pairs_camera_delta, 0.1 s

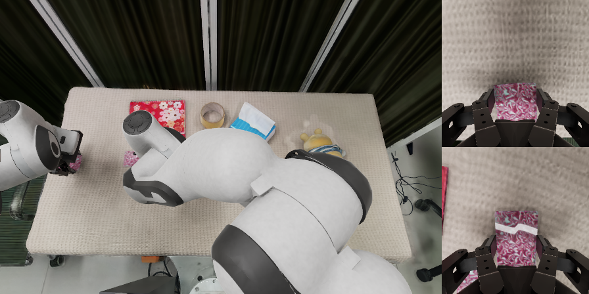R -197 72 897, -2 39 92, 28 88 -37, 53. L -491 49 876, -4 39 92, -6 92 -39, 55. Camera 878, 5 -39 -92

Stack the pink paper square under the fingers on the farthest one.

R: position x=-1 y=-4 z=-10 rotation rx=-0.1 ry=-0.1 rz=+0.1 grip=-17 | L: position x=+0 y=+0 z=+0 grip=-19
